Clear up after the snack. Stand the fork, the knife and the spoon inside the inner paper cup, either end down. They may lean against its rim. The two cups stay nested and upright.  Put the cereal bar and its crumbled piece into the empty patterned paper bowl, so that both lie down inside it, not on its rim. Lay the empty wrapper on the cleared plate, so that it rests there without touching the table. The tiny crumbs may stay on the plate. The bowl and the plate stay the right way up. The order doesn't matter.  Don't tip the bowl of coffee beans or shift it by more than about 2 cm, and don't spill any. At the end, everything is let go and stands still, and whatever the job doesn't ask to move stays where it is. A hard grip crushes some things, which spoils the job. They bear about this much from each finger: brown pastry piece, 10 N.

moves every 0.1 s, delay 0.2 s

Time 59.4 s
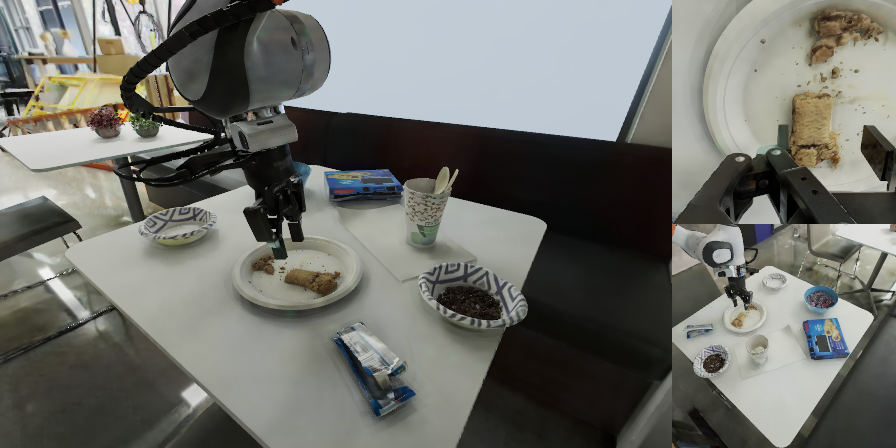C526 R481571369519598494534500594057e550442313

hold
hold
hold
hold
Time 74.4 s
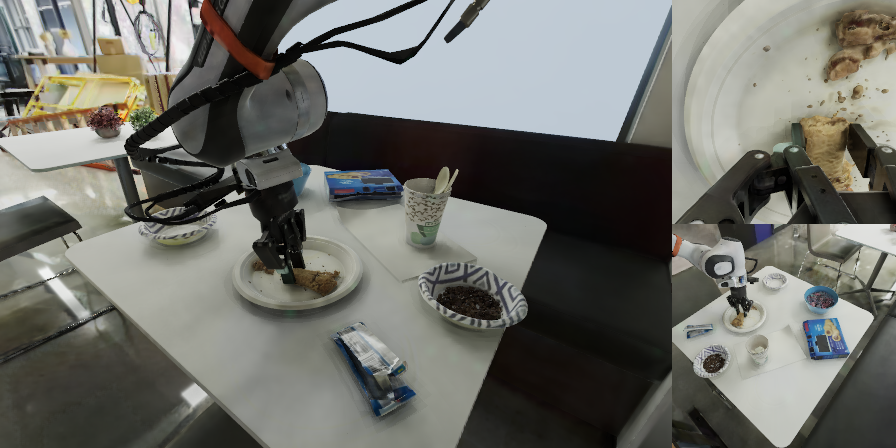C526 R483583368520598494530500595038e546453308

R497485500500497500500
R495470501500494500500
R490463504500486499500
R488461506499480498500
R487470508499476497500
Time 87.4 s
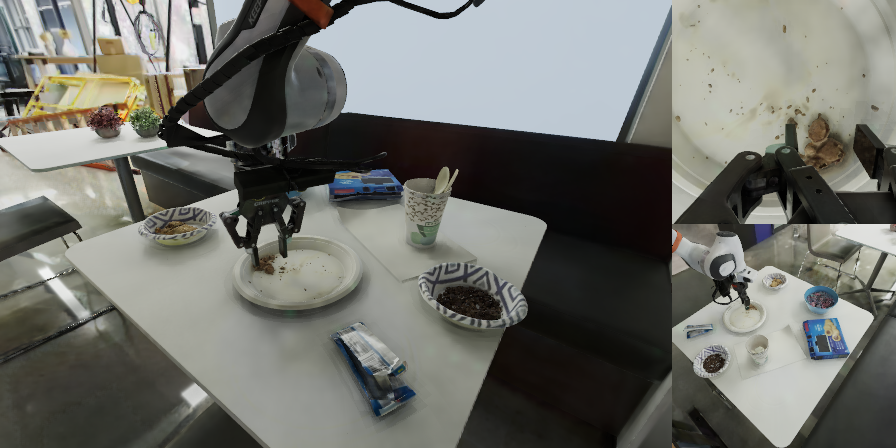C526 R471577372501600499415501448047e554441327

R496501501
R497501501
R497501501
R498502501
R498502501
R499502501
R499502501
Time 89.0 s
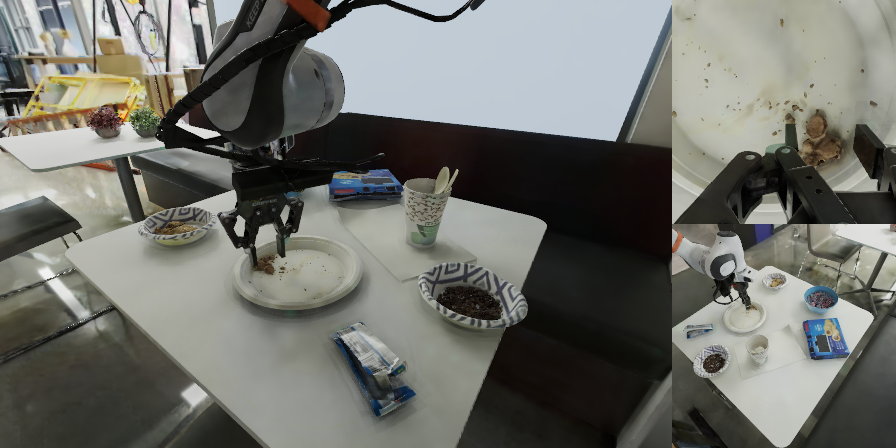C526 R471578373501600500415501447046e553442327

R502510500
R501510500
R499510501
R498509501
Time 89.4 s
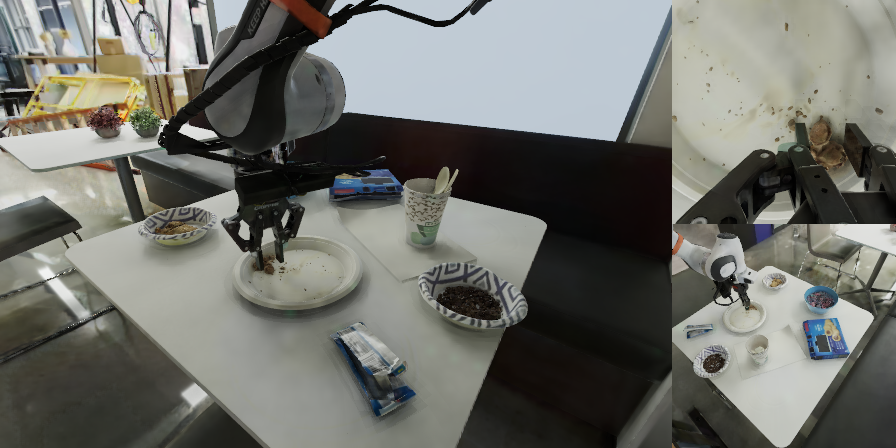C526 R472579372502600500416501446033e553443327

R497508501
R497508501
R497507501
R497507501
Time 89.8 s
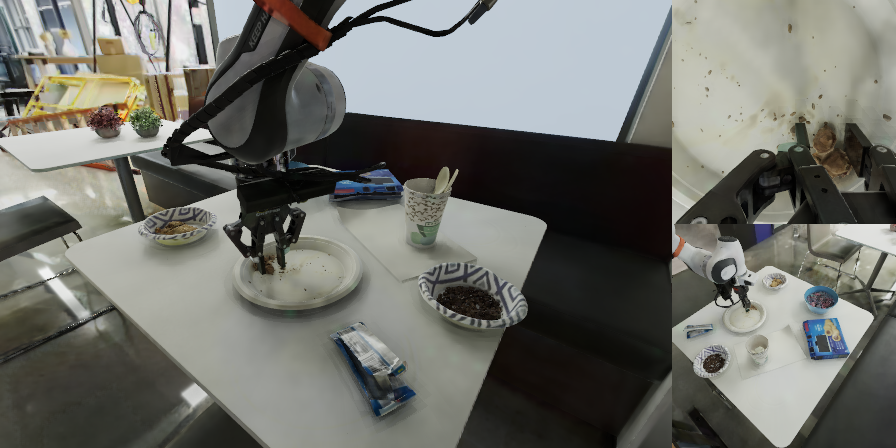C526 R472582372502600500416502446033e552444327

R497507501
R497507500
R497507500
R497508500
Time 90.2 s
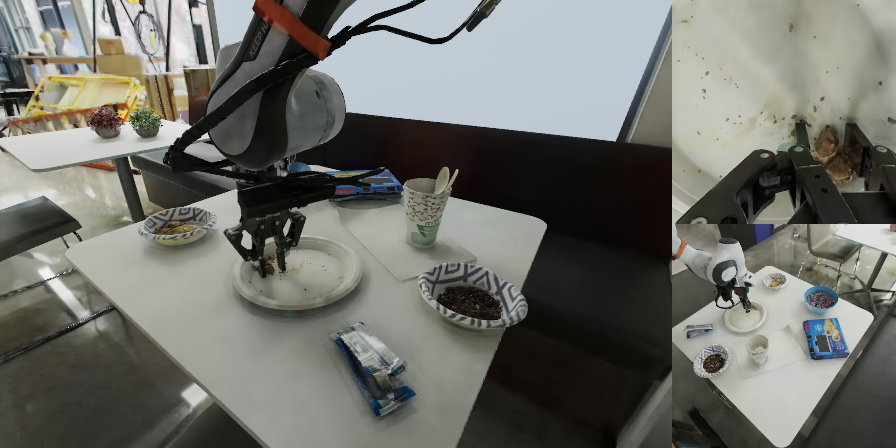C526 R472583372502600500416502446033e552446327

R497510500
R497512500
R498513500
R498515500
R500500500500500500500
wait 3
R501501500500500500467
R501501500500500500467
R501501500500500500468
R502501500500500500478
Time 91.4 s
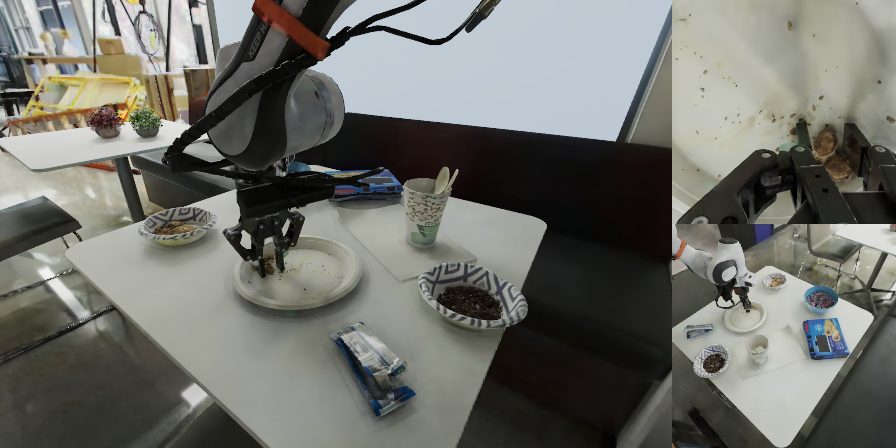C526 R471583373502600500416502446027e552446327

R502501500500500500483
R502501500500500500483
R502501500500500500483
R502501500
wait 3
R501484500
R500467501
R486455511504497503490
R473445520508494505490
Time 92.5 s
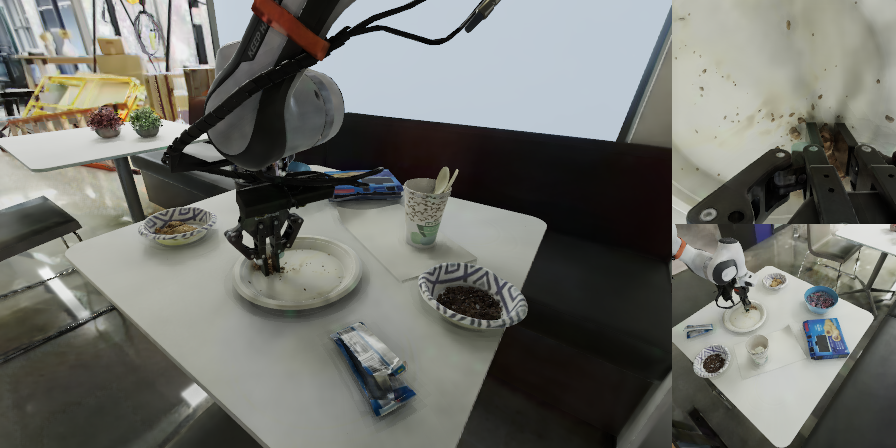C526 R471583373502600500416502446017e552445327

R466452525510492507490
R460464526512490508490
R457476527512490508490
R465485521510491506490
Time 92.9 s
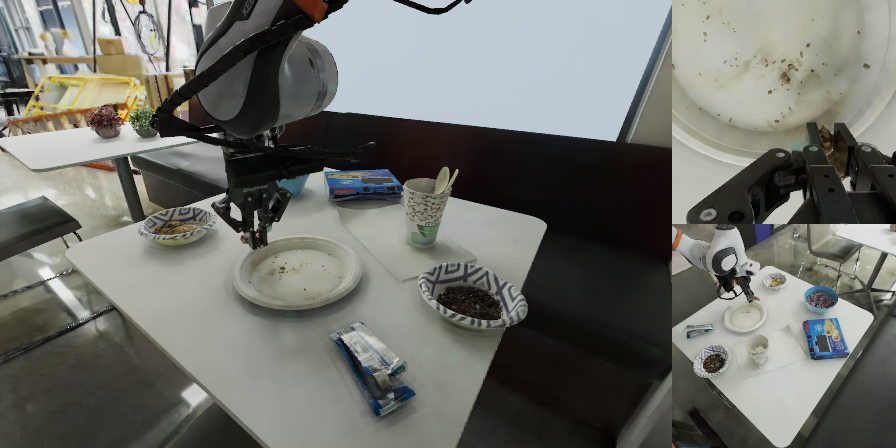C526 R464571379496600507418501442017e553442327

R462489523510491507490
R458490527511490508490
R453488530512490509490
R460490525510491508490
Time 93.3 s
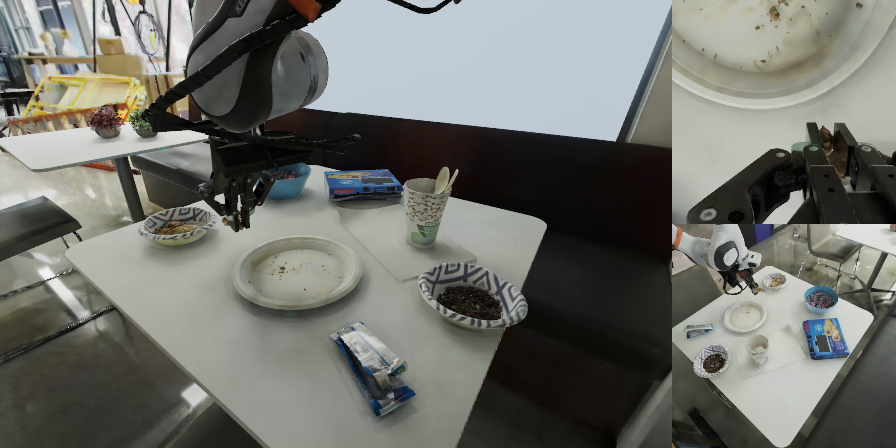C526 R455567385488598515423501436017e553444327

R458489526510491508490
R456488528510491509490
R453487531511490510490
R458488527509491509490
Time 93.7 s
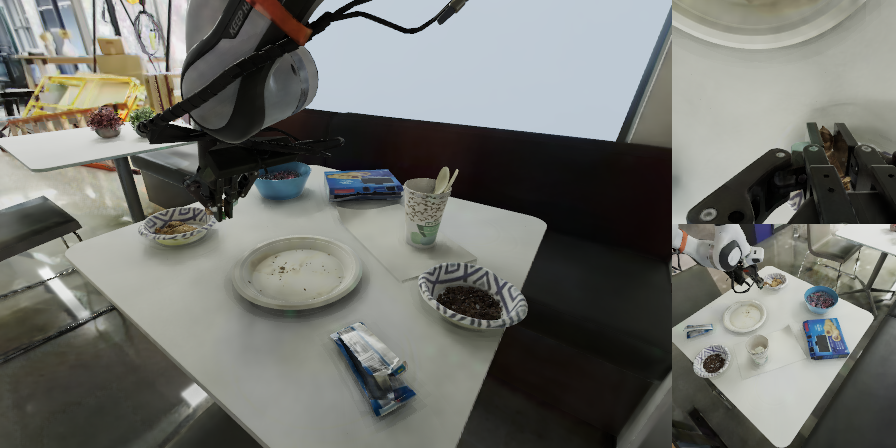C526 R446565391479595523428501431017e551449328

R461490524509492508490
R464490521508493508490
R466490518507493507490
R469490516506494506490
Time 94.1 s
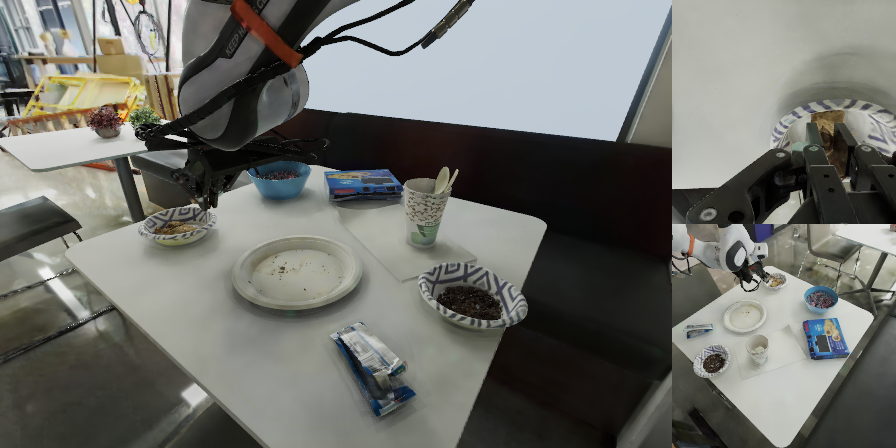C526 R437563398470591528433501426017e550457330

R473490514505494506490
R476491512504495505490
R478491510504495505490
R479491508503495505490
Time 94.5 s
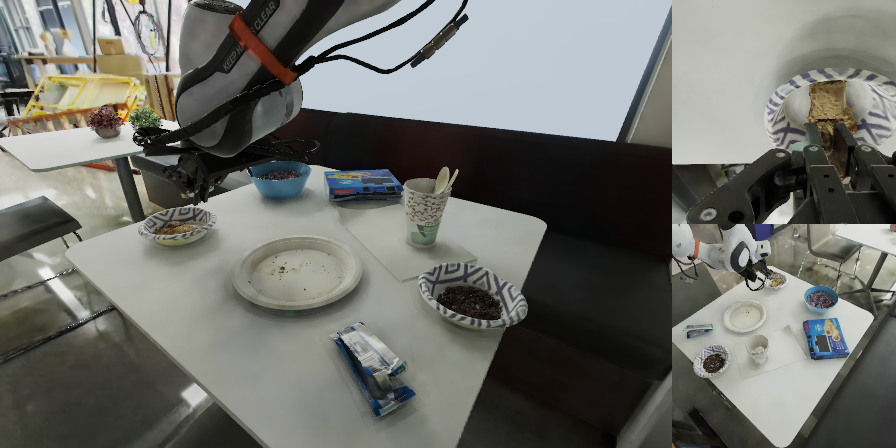C526 R431562402465588531436501423017e550463332

R480491506503496505490
R480491506503496504490
R483492505503496504490
R485492503502496503490
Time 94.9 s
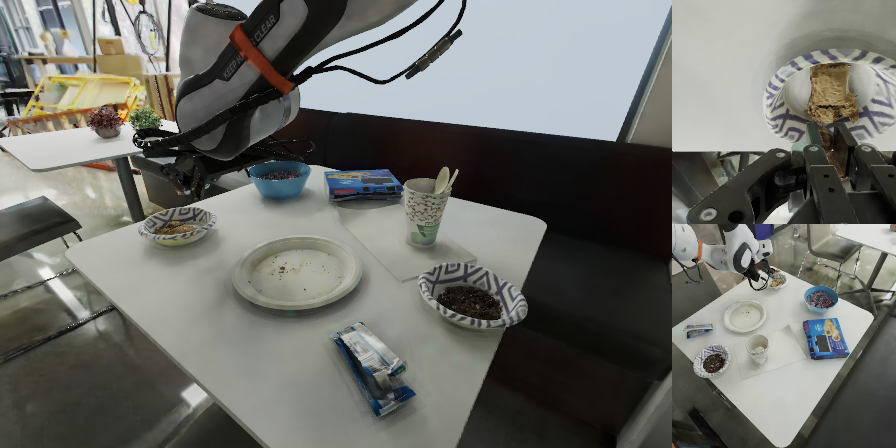C526 R428561405461586533437501422017e550467333

R488493502501497502490
R489492501501497502490
R490492500501498502490
R491493499
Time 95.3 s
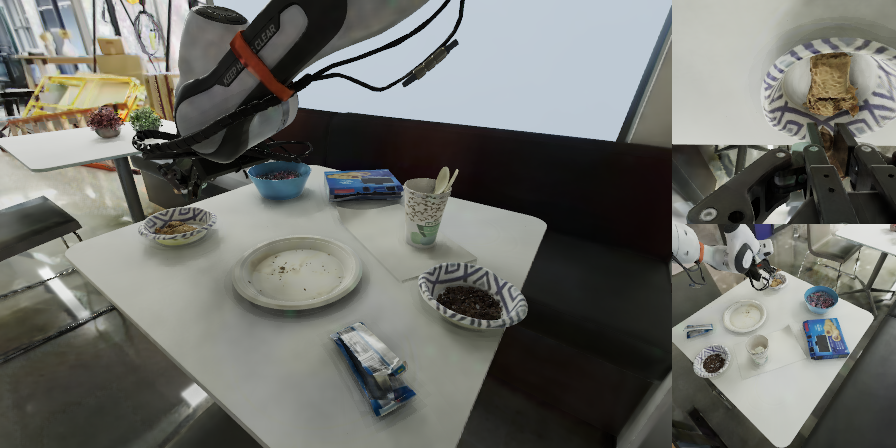C526 R426561406460585533438501421017e551470334

R493494499
R496497500
hold
hold
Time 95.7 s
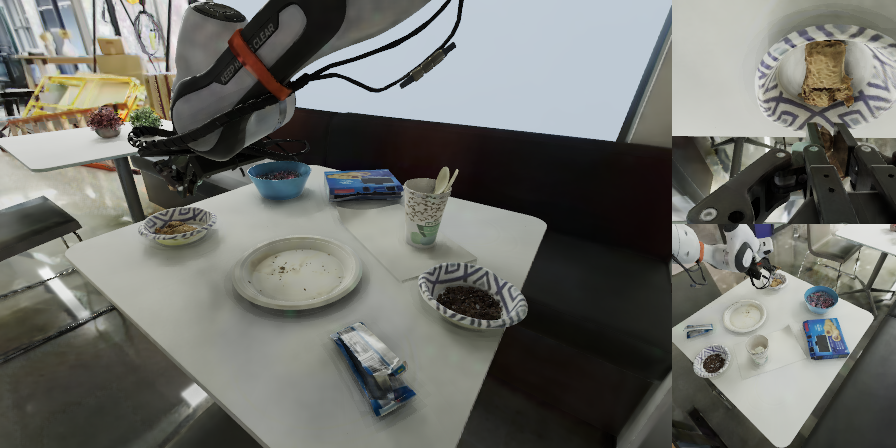C526 R424559406458584533439501421017e551471334

hold
hold
hold
hold
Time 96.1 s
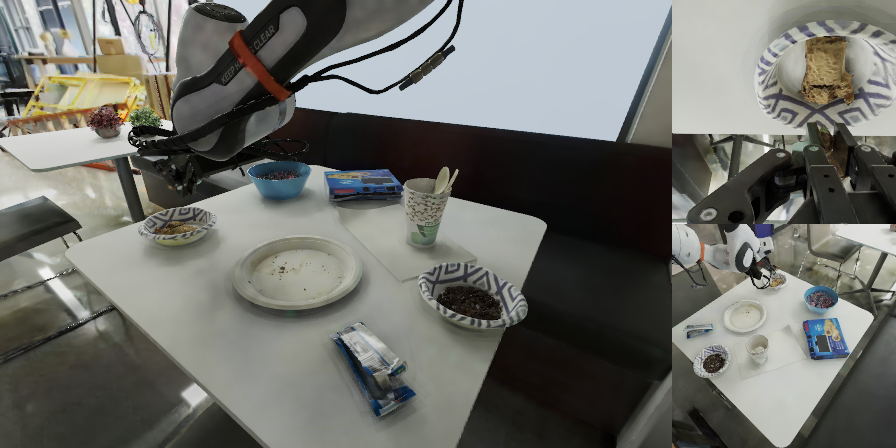C526 R424559406457584533440501420016e551472335

hold
R501499494500495501490
R501498490501491503490
R502512491501491503490
R505527493501492503490
R506528495501495502490
R504535497501497502490
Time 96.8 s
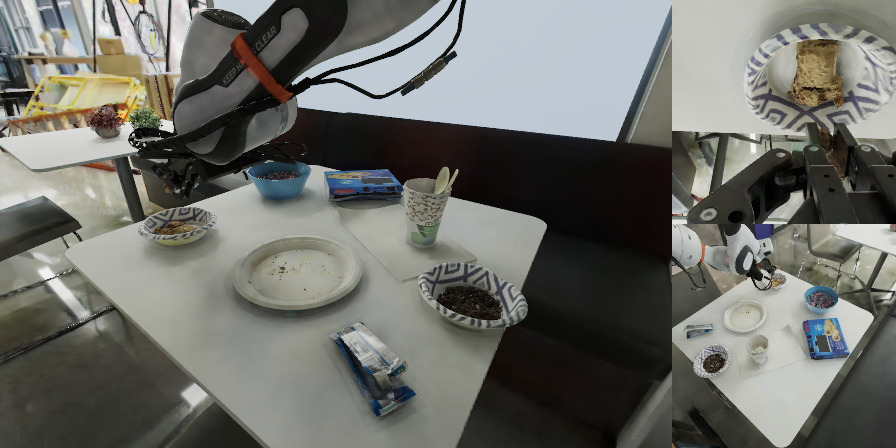C526 R423561404454583530446500416016e551473335

R502538499
R498531500
R496524502502499503490
R495513502502500503490
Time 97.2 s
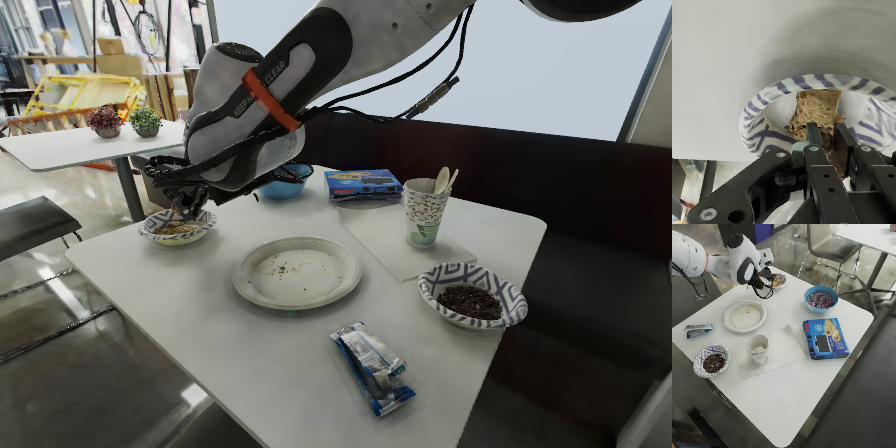C526 R425572403453584528448500414016e552478336

R495505502501500503490
R496499502501500502517
R496498502501500502517
R497498501501500501517
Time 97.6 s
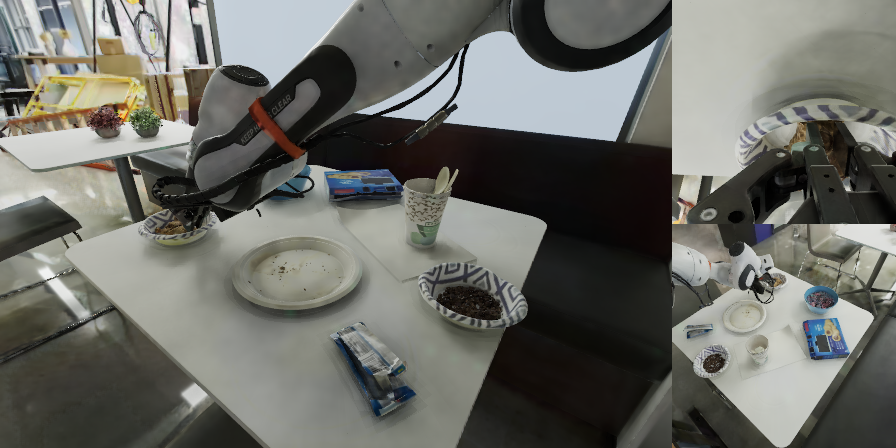C526 R425577403452583529449500414016e553486336

R498500500501500501510
hold
hold
hold
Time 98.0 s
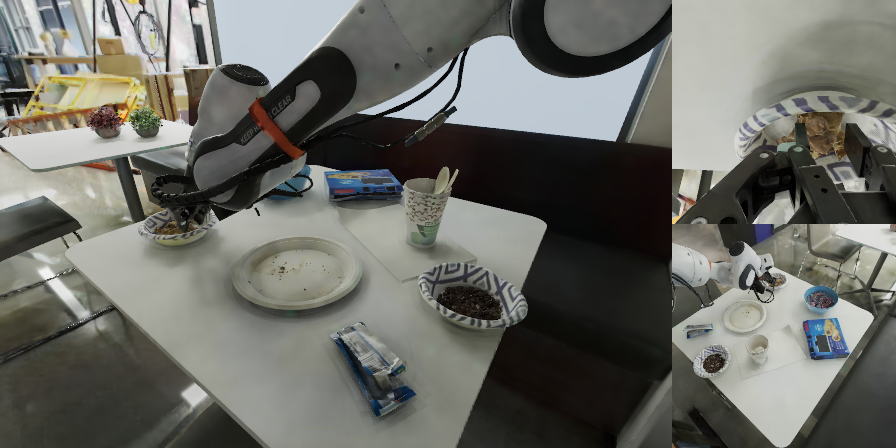C526 R424576403451582529449500414034e554487336

hold
hold
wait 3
R511486493500501500500
R523472485499502499500
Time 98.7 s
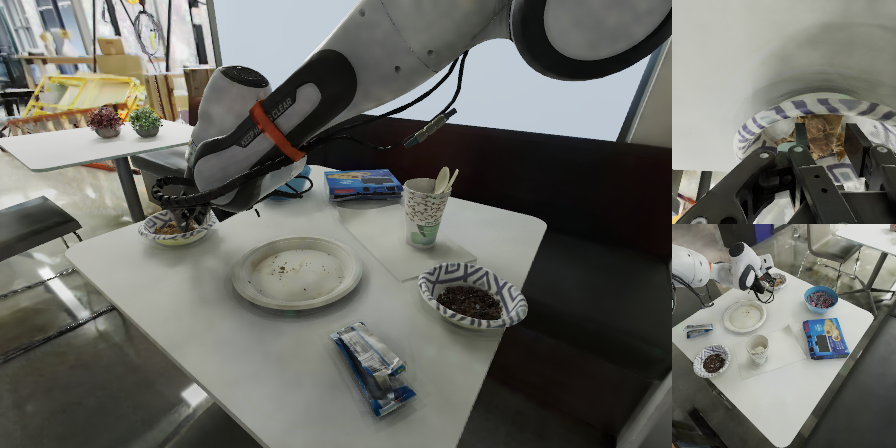C526 R424576403451582529449500414033e553486336

R535472475497504495531e488399487
R547473465494506491531e490390480
R558480457492508486529
R563502463491507485520
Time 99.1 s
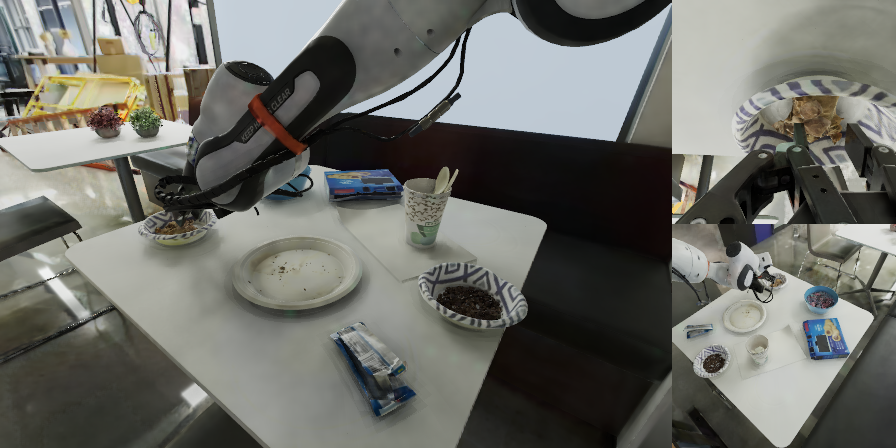C526 R423570402447579531448500414039e552479335

R573518462490508484511
R570514464490509485500
R563502462491510487500
R548493467493508490500
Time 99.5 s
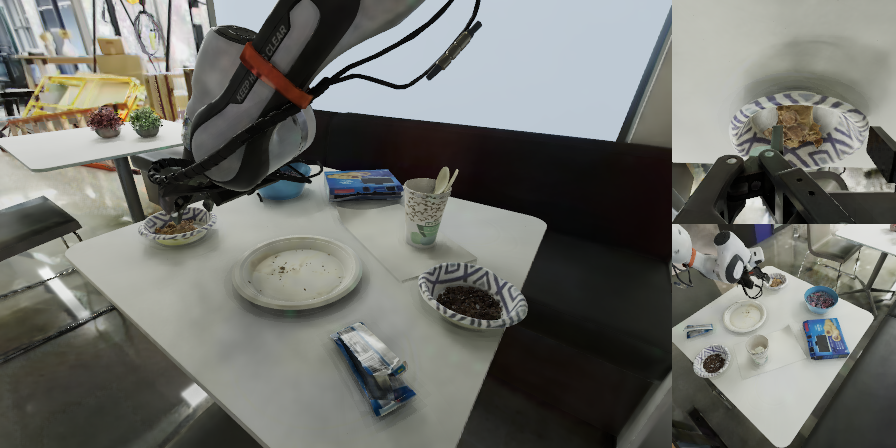C526 R432567393456585529444500417065e550459330

R547490464492508490500
R550491463491508489500
R554492460490509489500
R546492467492507491500
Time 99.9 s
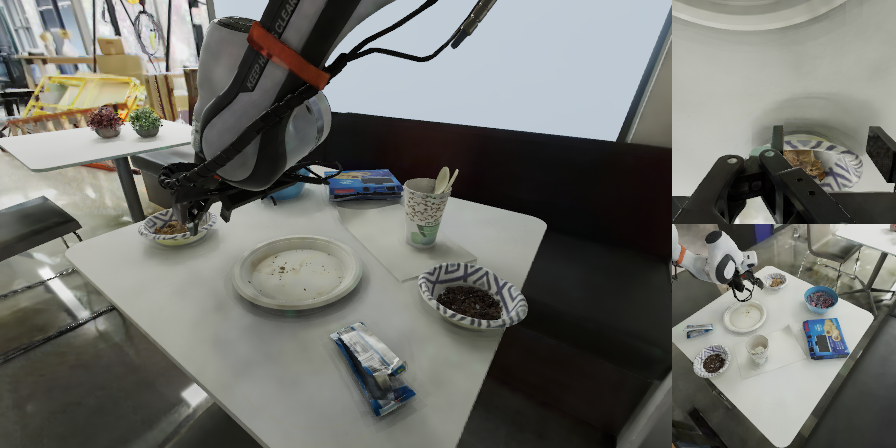C526 R442568385465590528439500421064e550450325

R547492465492508491500
R549492463491509490500
R553493458490509489500
R544492465491507491500
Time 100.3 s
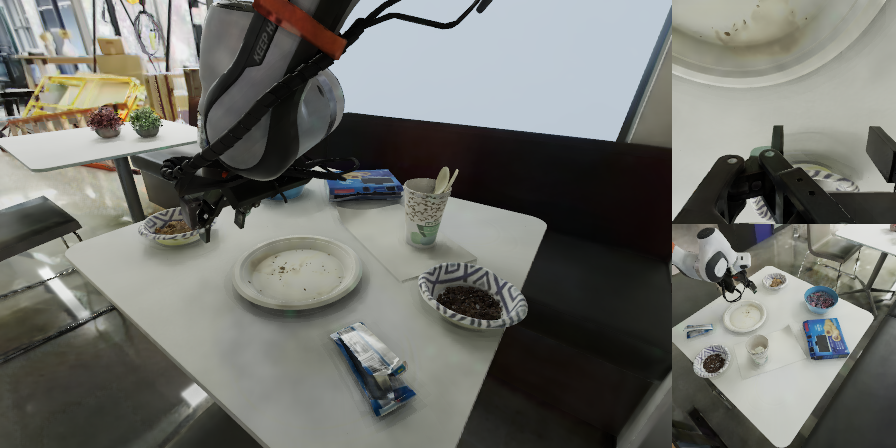C526 R451568378473593524434500425064e552442320

R545491464491507492500
R547491463490508491500
R551491458490509490500
R543491465491507492500
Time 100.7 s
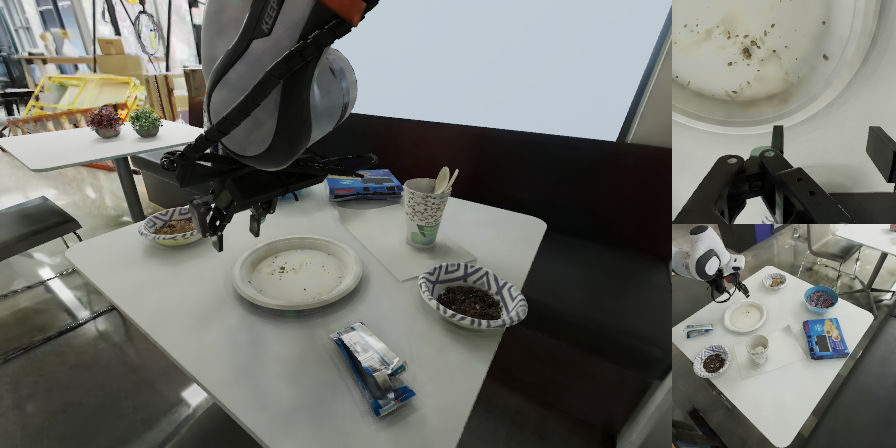C526 R460568370481596520429501429064e554435317

R543490463491508493500
R546490461490508492500
R551490457489509491500
R542490463491507493500
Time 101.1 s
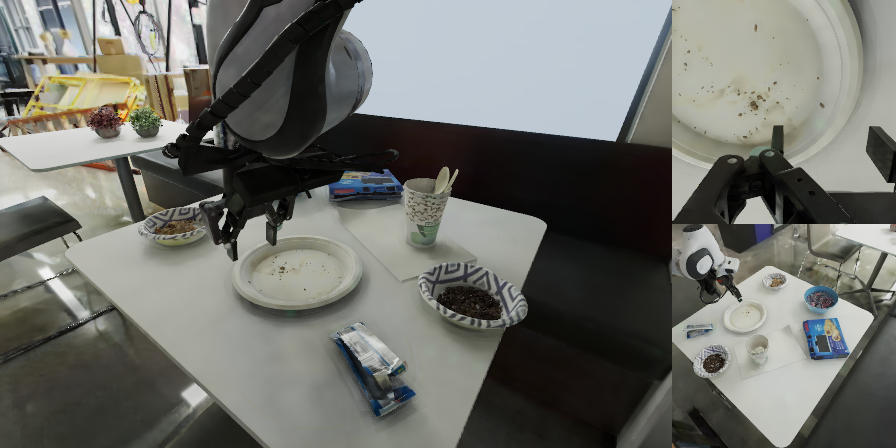C526 R468567362488598515425501434064e556430314

R542489461490507494500
R545490459489508493500
R549490454488509492500
R540490461490507494500
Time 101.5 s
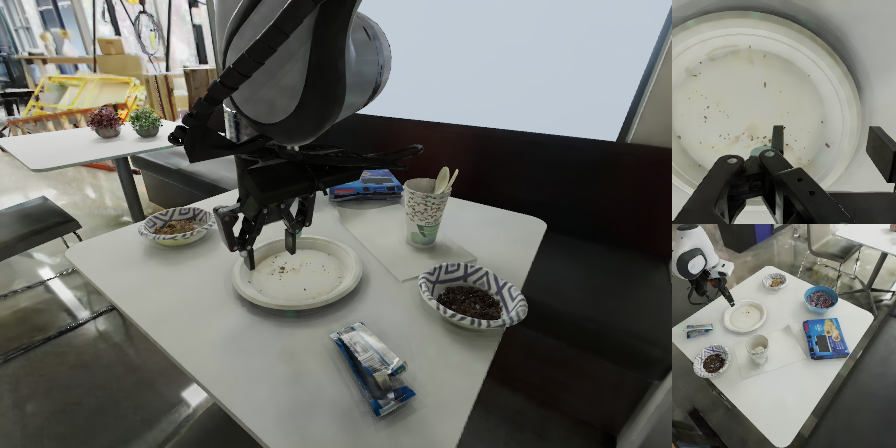C526 R477567355495599509420501440064e559425312

R541489458490507495500
R543489456488507494500
R548489452487508493500
R540489460489506495500
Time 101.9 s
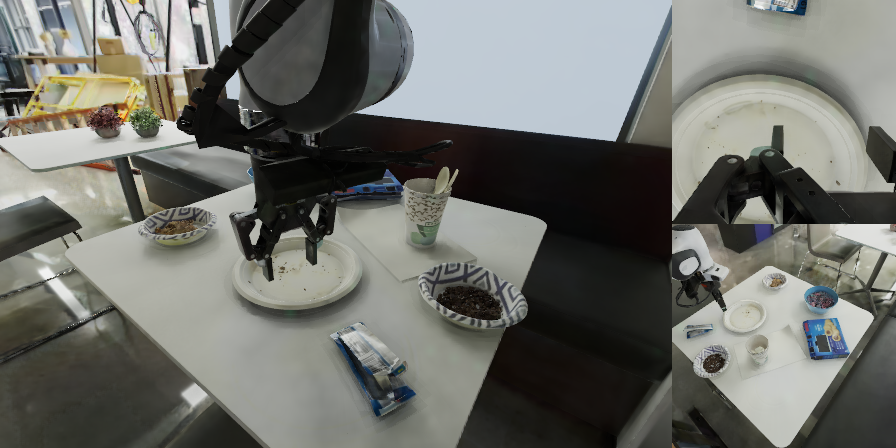C526 R486567347500600503416502445064e562420311

R540488460489507495500
R543488457488508495500
R545488455487508495500
R539488461489506496500
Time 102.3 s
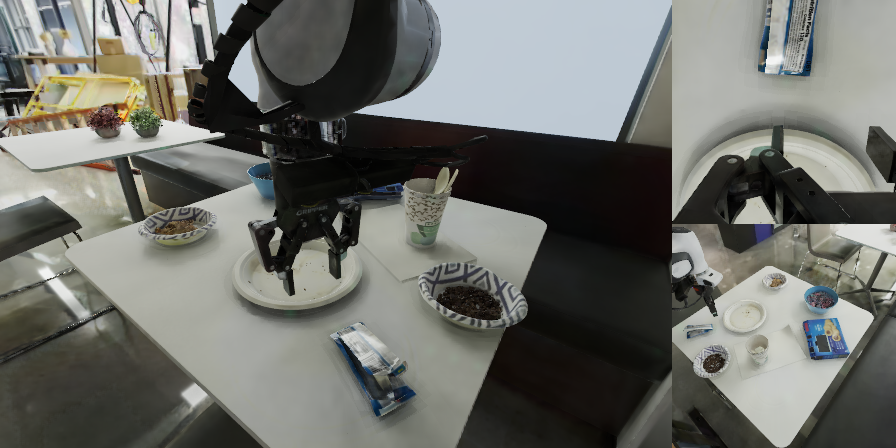C526 R494567339505600495413502450064e565416311

R536487465490506496500
R533487468491506496500
R531487470491505497500
R528488472491505497500
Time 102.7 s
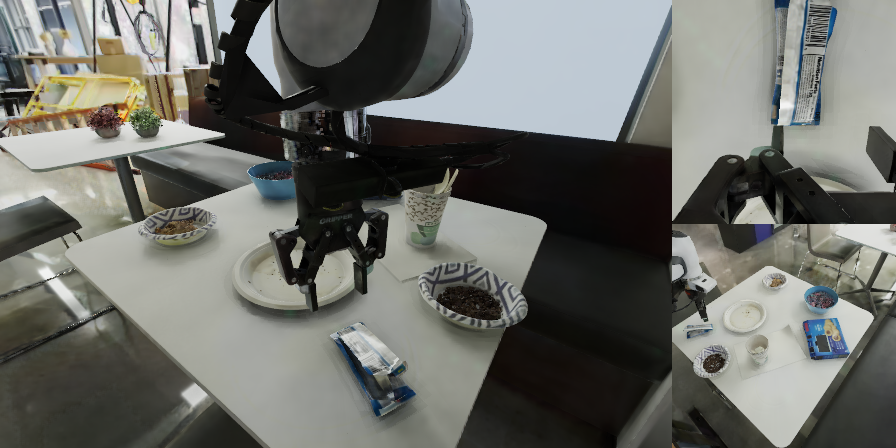C526 R502566331508599487411502455064e568413310

R526488474492504498500
R523489476493503498500
R522489478493503498500
R521489478493503498500
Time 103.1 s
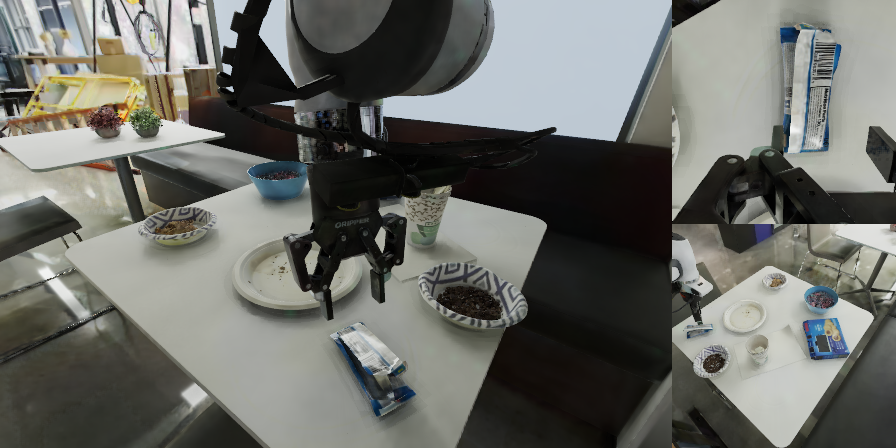C526 R506566327509598483409502459064e570411311

R520489479493503498500
R520489480493503498500
R518489482494502499500
R516489484495501499500
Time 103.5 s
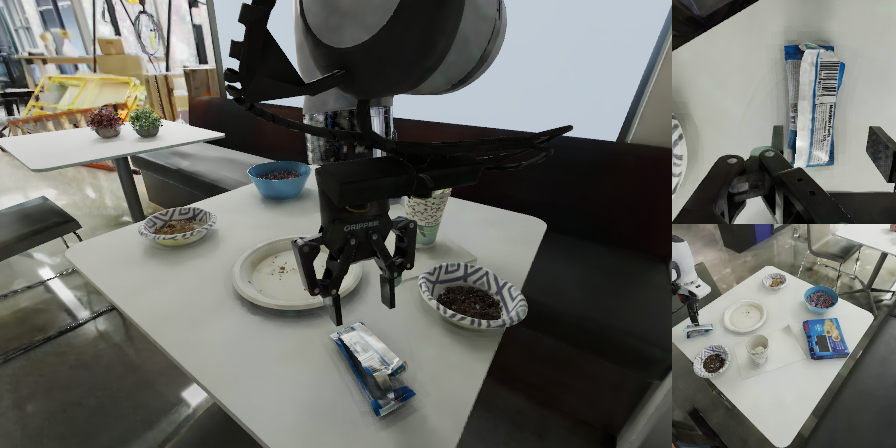C526 R509566324510598480408502460064e571410311

R514489485495501499500
R513489486495501499500
R512490486495501499500
R512490486496501500500
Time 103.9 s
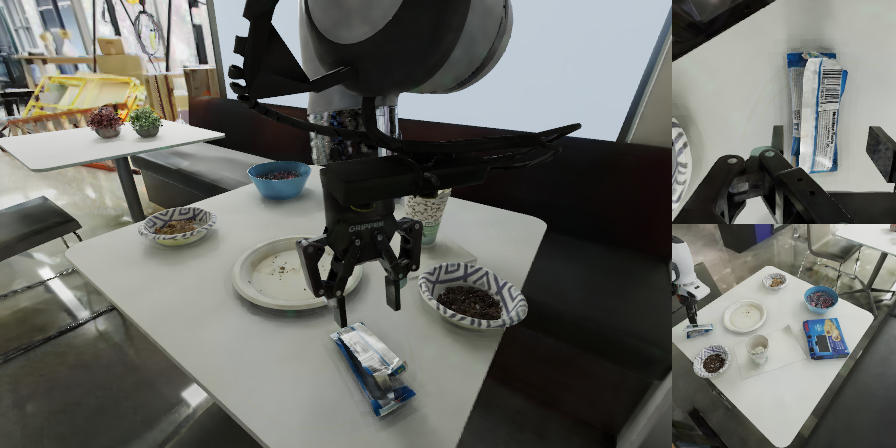C526 R510566324511597480408502461064e571410311

R510490489497500500500
R508492492
R505495496
R502499499
